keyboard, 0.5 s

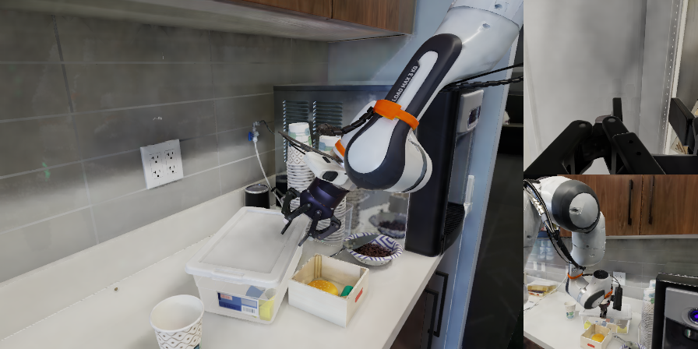R 60 356 691, -53 83 17, 78 55 -28, 42. Camera 488, -1 29 96, 100 3 0

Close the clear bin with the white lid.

> d13 r35 s4 z43
